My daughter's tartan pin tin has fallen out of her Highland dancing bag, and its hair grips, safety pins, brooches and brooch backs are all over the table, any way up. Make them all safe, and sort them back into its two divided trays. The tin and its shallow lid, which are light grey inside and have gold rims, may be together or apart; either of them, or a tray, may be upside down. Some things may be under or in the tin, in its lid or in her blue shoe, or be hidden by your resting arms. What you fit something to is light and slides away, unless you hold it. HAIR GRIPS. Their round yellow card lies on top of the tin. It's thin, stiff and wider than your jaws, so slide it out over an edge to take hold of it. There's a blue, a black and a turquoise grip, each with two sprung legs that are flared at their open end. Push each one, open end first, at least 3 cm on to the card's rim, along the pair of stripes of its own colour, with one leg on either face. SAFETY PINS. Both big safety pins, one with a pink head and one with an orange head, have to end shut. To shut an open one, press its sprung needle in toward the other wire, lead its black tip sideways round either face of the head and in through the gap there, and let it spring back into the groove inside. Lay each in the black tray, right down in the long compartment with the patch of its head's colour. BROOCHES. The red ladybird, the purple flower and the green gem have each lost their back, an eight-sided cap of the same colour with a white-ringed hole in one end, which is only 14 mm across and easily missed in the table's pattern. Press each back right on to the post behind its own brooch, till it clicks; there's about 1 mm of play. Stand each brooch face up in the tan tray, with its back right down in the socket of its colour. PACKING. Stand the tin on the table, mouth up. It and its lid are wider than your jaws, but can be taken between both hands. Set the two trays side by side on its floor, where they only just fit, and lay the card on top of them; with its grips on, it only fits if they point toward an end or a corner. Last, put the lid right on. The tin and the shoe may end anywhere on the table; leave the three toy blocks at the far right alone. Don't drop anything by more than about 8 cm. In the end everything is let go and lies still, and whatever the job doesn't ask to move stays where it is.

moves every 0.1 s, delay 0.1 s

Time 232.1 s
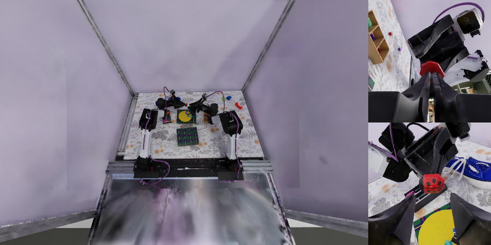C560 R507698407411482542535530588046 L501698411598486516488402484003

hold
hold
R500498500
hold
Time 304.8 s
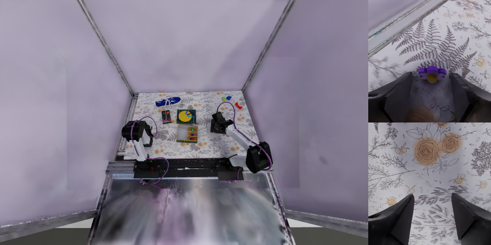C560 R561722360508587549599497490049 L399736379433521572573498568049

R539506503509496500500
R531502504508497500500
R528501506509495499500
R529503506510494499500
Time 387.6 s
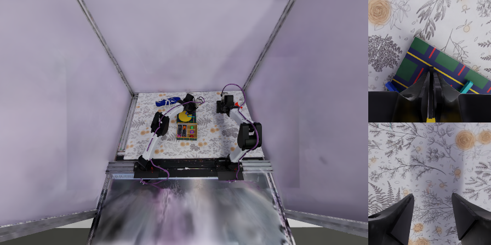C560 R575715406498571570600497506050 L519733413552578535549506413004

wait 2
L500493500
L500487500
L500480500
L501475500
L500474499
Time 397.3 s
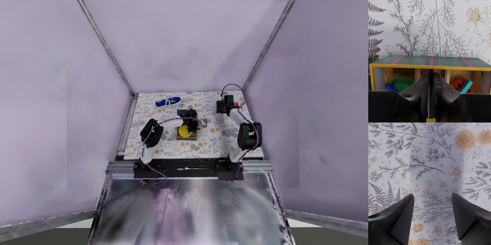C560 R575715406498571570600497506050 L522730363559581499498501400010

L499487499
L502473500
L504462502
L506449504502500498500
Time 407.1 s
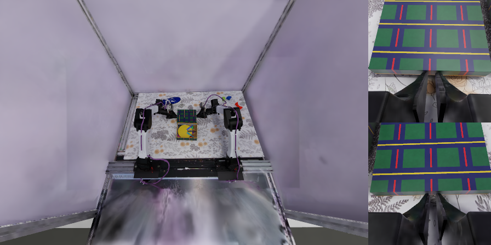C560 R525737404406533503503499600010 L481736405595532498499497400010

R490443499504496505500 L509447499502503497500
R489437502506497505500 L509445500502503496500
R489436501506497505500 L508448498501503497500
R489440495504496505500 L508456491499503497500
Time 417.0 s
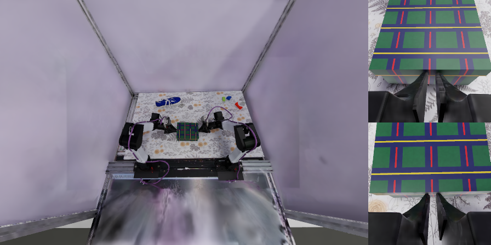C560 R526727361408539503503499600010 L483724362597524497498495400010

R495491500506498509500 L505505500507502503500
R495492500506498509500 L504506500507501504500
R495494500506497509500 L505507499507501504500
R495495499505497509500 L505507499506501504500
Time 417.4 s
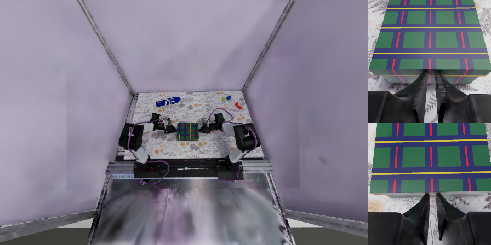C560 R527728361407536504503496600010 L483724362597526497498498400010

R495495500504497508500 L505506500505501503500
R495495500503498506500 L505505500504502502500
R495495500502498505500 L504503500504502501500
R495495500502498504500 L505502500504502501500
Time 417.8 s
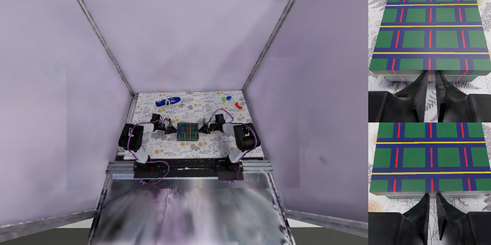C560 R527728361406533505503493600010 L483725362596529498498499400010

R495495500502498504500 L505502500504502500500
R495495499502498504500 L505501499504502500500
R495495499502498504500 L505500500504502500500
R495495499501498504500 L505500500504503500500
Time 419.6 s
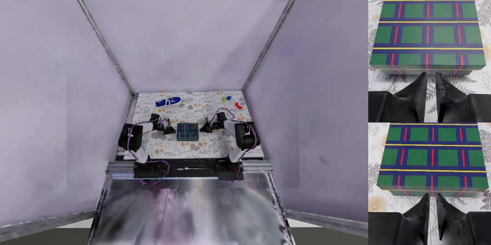C560 R530724362404528500499495600010 L479725362595530498499499400010

R541479496497502496500 L460474500498499502500
R531488492496501495500 L470484493496499502500
R520497489495500496500 L480494489495500502500
R511506488494500496500 L489503488494500502500
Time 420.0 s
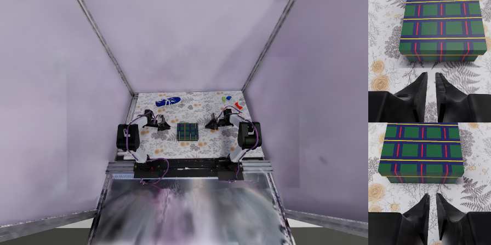C560 R539716365404528503501492600010 L470717365595530501500503400010

R509508492494501496500 L492504493495500502500
R509507496496501495500 L492503498496499502500
R509507497496502495500 L492503500497498502500
R508507498497501495500 L493503501497498502500
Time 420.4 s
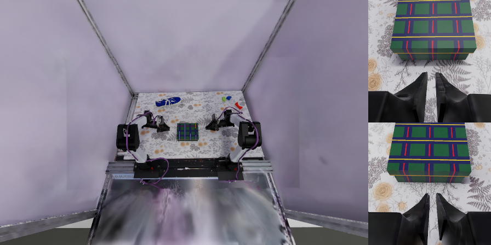C560 R540716362404528501500494600010 L469716362595530499499501400010

R508507500498501496500 L494505501497498502500
R507506501499501496500 L495504502498499502500
R504504502500501497500 L497504501
R502501502 L498504501
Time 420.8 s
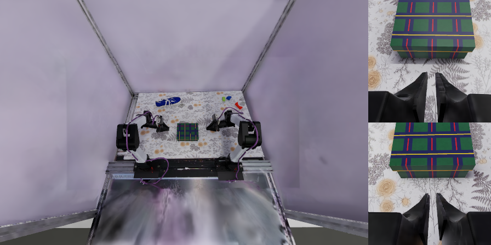C560 R541718361405530501501498600010 L468716362595530500500499400010

R500499502 L498504500
R500498502 L499503500
R499498502 L499503500
R499497502
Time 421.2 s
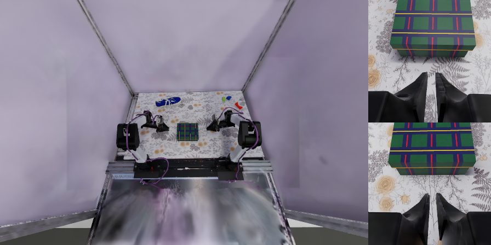C560 R542718362405532501501497600010 L468717362595531499500498400010

R499497501
R499497500
R499497500
R499498499
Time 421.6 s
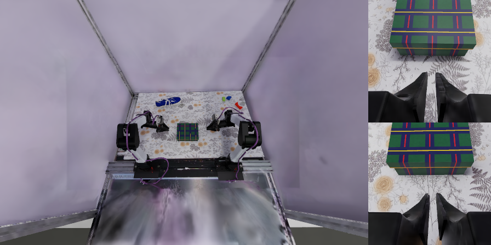C560 R542718362405532502501497600010 L468717362595532499500498400010

hold
hold
hold
hold
R500500499499500500540 L500500500500500500540
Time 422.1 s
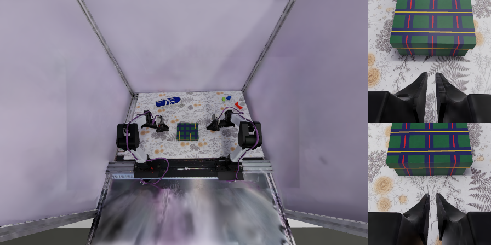C560 R542718362405532502501496600010 L468717362595532499500498400010

R500500499499500500540 L500500500500500500540
R500500499499500500538 L500500500500500500538
R500500499499500500512 L500500500500500500512
R500500499499500500507 L500500500500500500507
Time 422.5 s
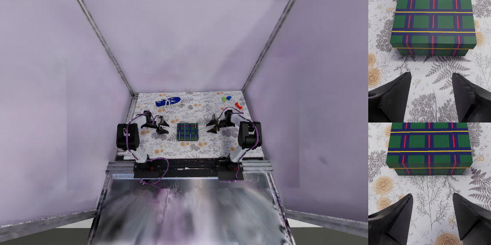C560 R542718362405532502501496600056 L468717363595532499500499400055

hold
hold
hold
hold
hold
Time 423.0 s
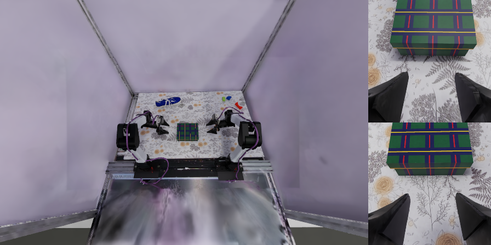C560 R542718362405532502501496600060 L468717363595532499500499400059

hold
hold
hold
hold
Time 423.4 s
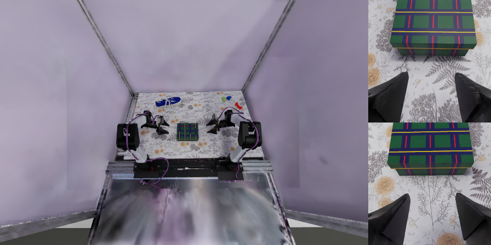C560 R542718362405532502501497600060 L468717363595532499500499400059

hold
hold
hold
hold
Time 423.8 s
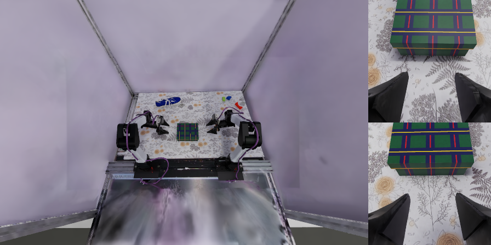C560 R542718362405532502501497600060 L468717363595532499500499400059

done
